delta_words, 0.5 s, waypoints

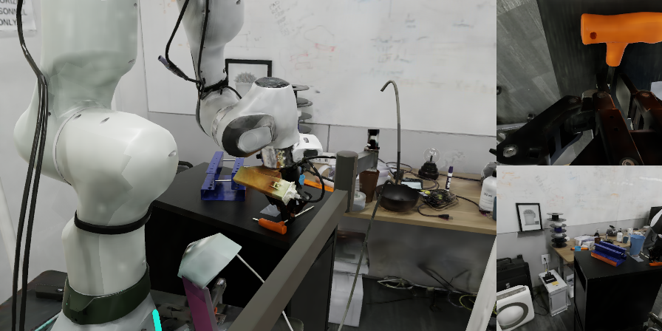R 97 438 854, 15 96 22, -76 -3 64, 16. Camera 455, 0 34 94, 100 0 0

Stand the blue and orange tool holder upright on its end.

R left 2 up 8 near 2 tipaway 0 open 14
